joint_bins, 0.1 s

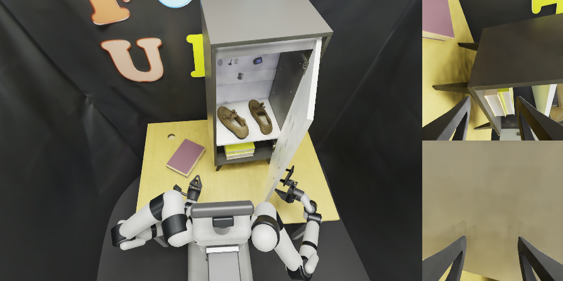R joints 50 40 44 -109 36 -63 -77, 259 -310 252, 58 81 -10, 60 -34 73, 53. L joints 5 68 -71 -136 101 -58 -15, 327 106 220, 97 -21 -14, 9 -22 97, 46. Camera -195 23 1364, 56 0 -83, -4 -100 -3

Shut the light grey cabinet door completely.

129 121 127 121 122 132 131 153 125 129 125 128 133 129 124 134
